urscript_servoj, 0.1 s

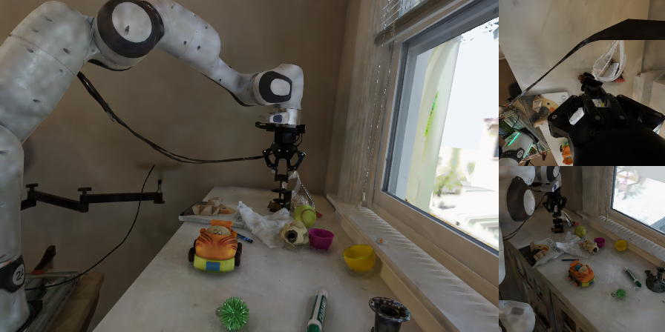R joints 32 29 -11 -80 4 109 137, 649 277 111, 1 -1 -100, 90 -43 2, 31. Camera 329 -562 266, 24 96 -14, 97 -23 8
servoj([0.5585, 0.5022, -0.1959, -1.3922, 0.0768, 1.8938, 2.3845])
rq_move(164)

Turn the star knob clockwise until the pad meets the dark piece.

servoj([0.5597, 0.4891, -0.1984, -1.4234, 0.0815, 1.9017, 2.3817])
rq_move(255)
